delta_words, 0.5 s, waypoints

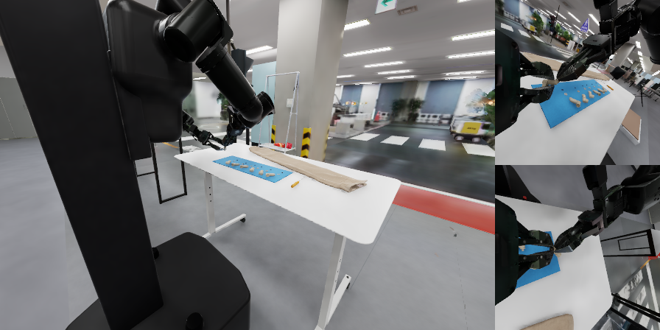R -135 262 1119, -46 77 44, 79 13 60, 8. L -153 281 1139, 88 41 -22, -47 79 -40, 15. Camera 361, 0 33 94, 100 0 0

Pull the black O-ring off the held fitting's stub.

R right 7 up 10 near 5 tipaway 0 close 2 L right 0 tipaway 0 close 15
